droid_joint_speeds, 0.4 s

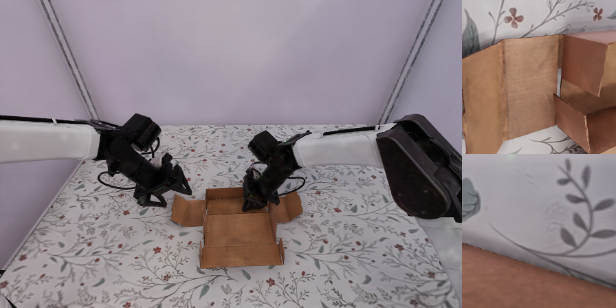R joints 40 134 99 -36 -25 41, 343 -16 15, -5 51 -86, 4 -86 -51, 0. L joints -26 101 68 -36 23 -37, 317 166 91, 11 -49 -87, 6 -87 50, 80. Camera -91 8 578, 77 2 -64, 2 -100 -2

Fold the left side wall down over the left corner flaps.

[0.00, 0.00, 0.00, 0.00, 0.00, 0.00, 1.00, 0.20, 0.18, -0.27, 0.54, 0.28, -0.01, 0.16]
